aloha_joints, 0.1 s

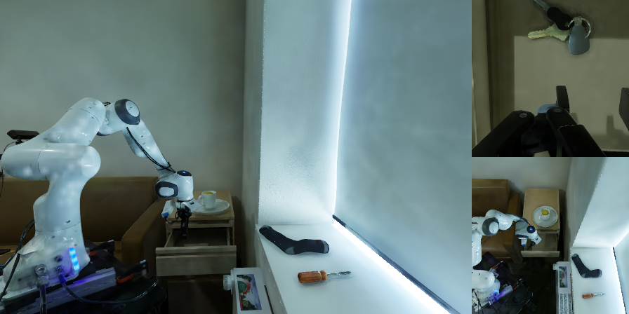R joints 38 51 -26 -116 74 155 -3, 545 79 289, 9 13 -99, 73 67 15, 44. Camera -210 -839 844, 79 60 -13, 61 -79 -1
[0.667, 0.898, -0.456, -2.029, 1.292, 2.706, -0.045, 0.50]

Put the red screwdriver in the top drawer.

[0.723, 0.702, -0.620, -2.226, 1.116, 2.640, -0.009, 0.49]
